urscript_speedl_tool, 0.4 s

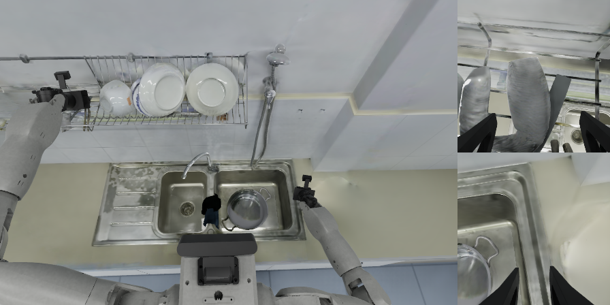R 418 1340 508, 10 77 63, 99 0 -15, 27. L -571 824 671, -10 78 62, 99 0 16, 74. Camera 1518, 2 88 48, 100 -2 0

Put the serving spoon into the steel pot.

speedl(in_tool([0.000, 0.000, 0.000, 0.00, 0.00, 0.00]), a=5) # right
rq_move(176) # right
speedl(in_tool([-0.003, 0.000, 0.018, 0.00, 0.00, 0.00]), a=5) # left
rq_move(42) # left
